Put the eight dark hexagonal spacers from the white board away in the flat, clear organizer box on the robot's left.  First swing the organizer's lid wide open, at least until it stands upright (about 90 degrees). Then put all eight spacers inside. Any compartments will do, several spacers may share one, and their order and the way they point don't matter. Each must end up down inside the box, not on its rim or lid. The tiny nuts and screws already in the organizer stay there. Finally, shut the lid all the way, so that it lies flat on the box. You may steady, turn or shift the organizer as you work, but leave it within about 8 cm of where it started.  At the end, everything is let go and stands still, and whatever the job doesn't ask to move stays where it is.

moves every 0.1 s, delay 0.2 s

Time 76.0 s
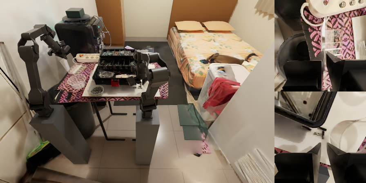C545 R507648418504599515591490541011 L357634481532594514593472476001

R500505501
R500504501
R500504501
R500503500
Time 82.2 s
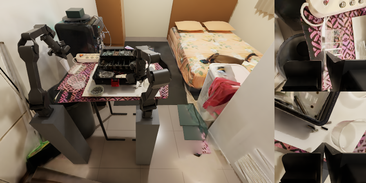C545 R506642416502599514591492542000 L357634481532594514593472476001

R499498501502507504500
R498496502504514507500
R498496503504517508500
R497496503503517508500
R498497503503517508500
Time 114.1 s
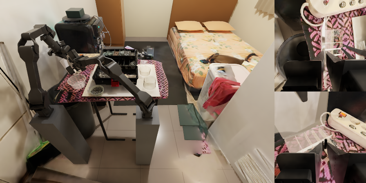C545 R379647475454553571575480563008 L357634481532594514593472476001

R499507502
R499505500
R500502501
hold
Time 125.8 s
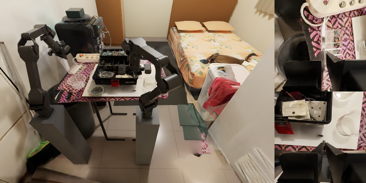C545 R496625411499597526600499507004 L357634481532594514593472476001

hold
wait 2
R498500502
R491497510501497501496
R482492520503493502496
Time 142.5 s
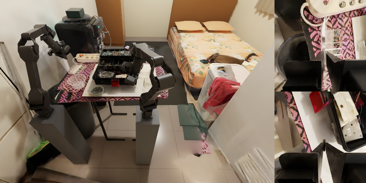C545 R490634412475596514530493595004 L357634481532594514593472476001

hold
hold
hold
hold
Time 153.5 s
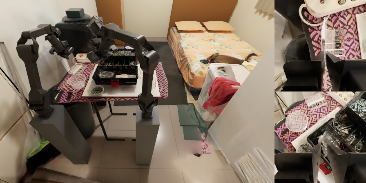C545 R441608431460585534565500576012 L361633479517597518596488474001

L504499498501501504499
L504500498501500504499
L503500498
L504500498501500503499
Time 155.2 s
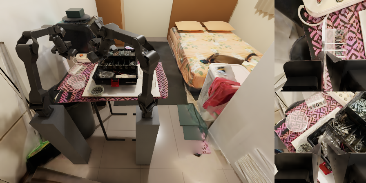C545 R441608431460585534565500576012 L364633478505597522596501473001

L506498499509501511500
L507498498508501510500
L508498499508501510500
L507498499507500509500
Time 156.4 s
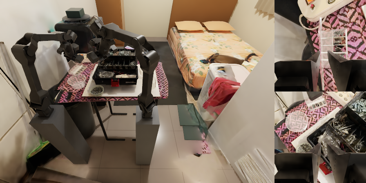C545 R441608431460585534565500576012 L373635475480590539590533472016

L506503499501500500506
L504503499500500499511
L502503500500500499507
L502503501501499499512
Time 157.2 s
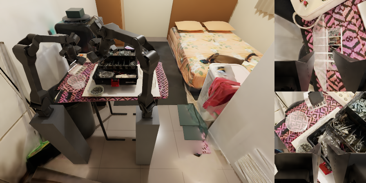C545 R441608431460585534565500576012 L376639474481590539591531473040

L501505501501500498507
L501506500500500498510
L501506500500500499505
L501506500500500499508
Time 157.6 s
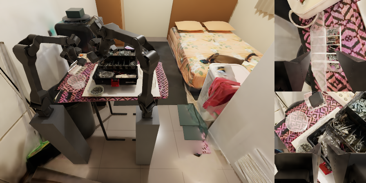C545 R441608431460585534565500576012 L377641473482591538591530472055

L501506500
L502505500501500499505
L502506500
L502506500
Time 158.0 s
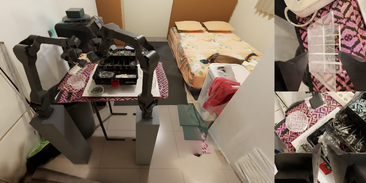C545 R441608431460585534565500576012 L377644473483591538592528472064

L502505500500500499500
L501505500
L501505500
L502503500
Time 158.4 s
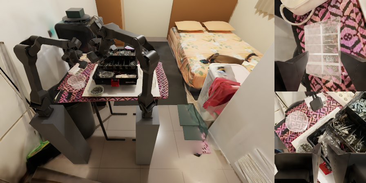C545 R441608431460585534565500576012 L378647472484591538592528472065

L503502500
L503499500
L504498500
L505493500
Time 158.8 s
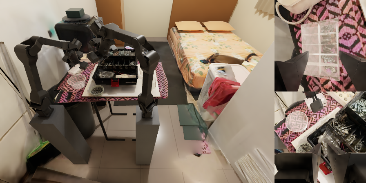C545 R441608431460585534565500576012 L379649472485591538592527472065

L506489500
L505486500
L503483500
L503483500
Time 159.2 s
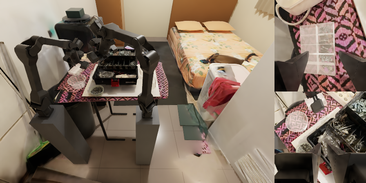C545 R441608431460585534565500576012 L381647471484591537592527472065

L501484501
L501483501
L501484501
L500489501
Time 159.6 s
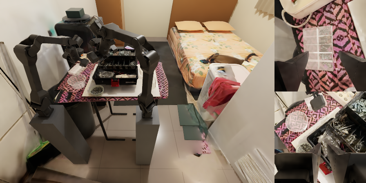C545 R441608431460585534565500576012 L382641471484591537592527472065

L500495501
L500498501
L500498501
L500498501
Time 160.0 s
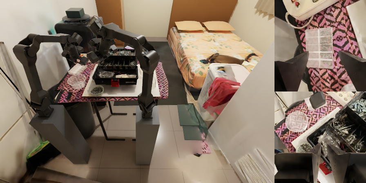C545 R441608431460585534565500576012 L382638471484591538592527472065

L500498501
hold
hold
hold
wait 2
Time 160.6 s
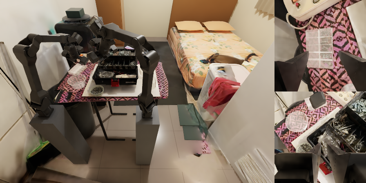C545 R441608431460585534565500576012 L382638471484591538592527472065

hold
hold
hold
hold
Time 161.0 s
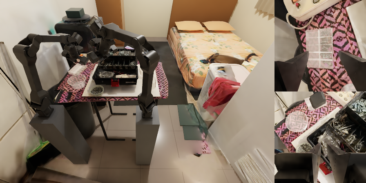C545 R441608431460585534565500576012 L382638471484591538592527472065

hold
hold
hold
hold
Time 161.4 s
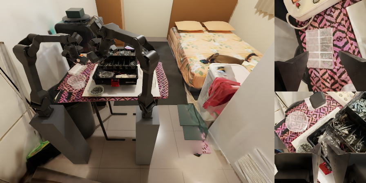C545 R441608431460585534565500576012 L382638471484591538592527472065

done
